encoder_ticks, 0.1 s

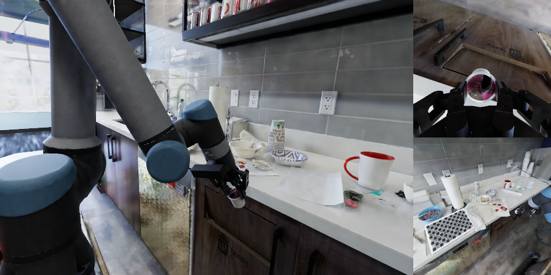R joints -209 -85 146 -178 -81 134, 454 -58 -10, 45 -8 -89, -27 94 -22, 39. Camera 18 -437 287, 62 75 -22, 77 -63 4
-332,1086,3710,26,1122,3570,39

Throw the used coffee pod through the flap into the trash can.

-341,1172,3743,-126,1139,3570,0
